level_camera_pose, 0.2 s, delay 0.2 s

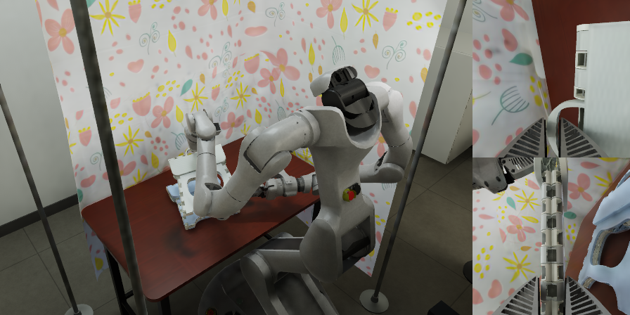R 6 1053 1296, -98 0 -18, -7 92 39, 29. L -182 959 1480, -17 75 64, 33 66 -68, 15. Camera 1175, 0 56 83, 100 0 0
R502763574402500482493592539029 L454740620483575564533566432015

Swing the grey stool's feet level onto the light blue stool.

R504768572403504478500598518019 L452758620487588546540547422000
